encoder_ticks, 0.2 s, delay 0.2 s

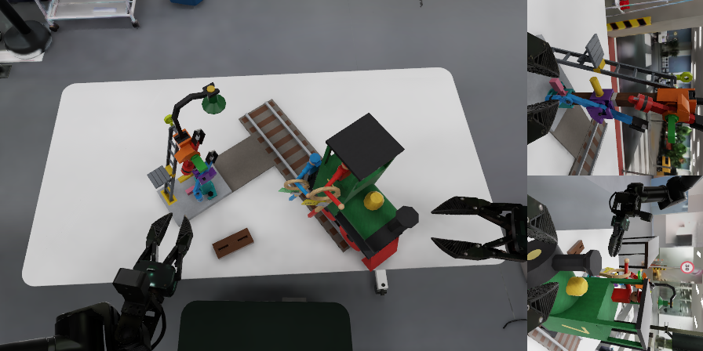R joints -35 -92 77 -90 -72 -44 68, 319 -317 239, 16 95 -26, 99 -16 1, 47. L joints -32 69 -100 -121 38 -30 62, 368 191 117, 95 -16 -26, -16 -99 -1, 28. Camera 161 -12 856, 39 1 -92, 0 -100 -1
1646,996,2928,1019,1226,1542,2823,47,1681,2834,907,667,2476,1708,2753,28

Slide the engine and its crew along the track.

1647,992,2931,1030,1215,1536,2839,48,1681,2834,907,667,2476,1708,2753,28
